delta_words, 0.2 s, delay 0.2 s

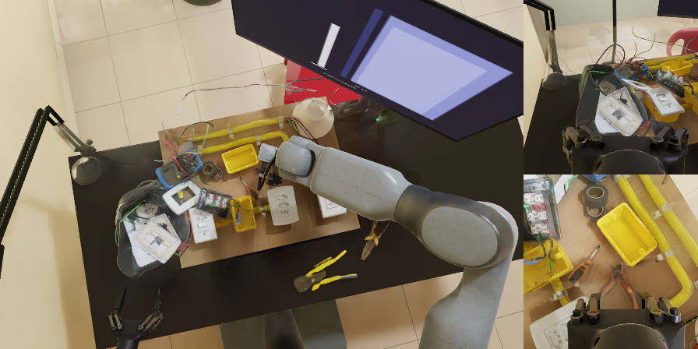R 32 1022 145, -17 98 4, 27 1 96, 52. L -319 937 -193, 2 56 83, 100 0 -3, 89. Camera 1111, 0 99 13, 100 0 0

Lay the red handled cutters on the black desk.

R left 15 down 10 away 5 cw 2 close 1
